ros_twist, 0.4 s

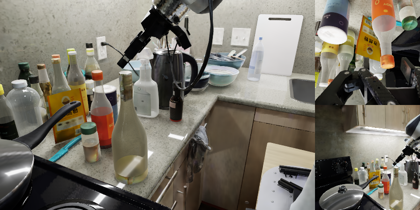R 540 -54 271, 62 24 -75, -37 93 -1, 53. Camera 159 469 422, 43 -81 -41, -88 -47 0

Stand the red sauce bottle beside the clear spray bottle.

twist: {linear: {x: 0.013, y: 0.036, z: 0.008}, angular: {x: -0.02, y: 0.07, z: 0.06}}
gripper: {position: 0.054}
